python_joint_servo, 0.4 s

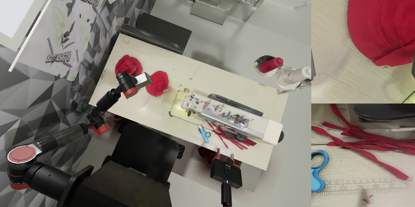R joints 68 -69 -71 -135 27 64 2, 317 -400 138, 78 1 -63, 1 -100 -1, 70. L joints -122 -106 119 -90 -6 111 -81, 493 166 124, 18 -18 -97, 68 -69 25, 58. Camera 313 15 1044, 12 5 -99, 39 -92 0
right.servo_j([1.179, -1.205, -1.245, -2.350, 0.480, 1.123, 0.037])
right.gripper.move(0.070)
left.servo_j([-2.128, -1.857, 2.077, -1.565, -0.106, 1.931, -1.408])
left.gripper.move(0.058)

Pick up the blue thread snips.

right.servo_j([1.450, -1.165, -1.340, -2.191, 0.630, 1.370, -0.164])
left.servo_j([-2.124, -1.853, 2.077, -1.563, -0.105, 1.930, -1.406])
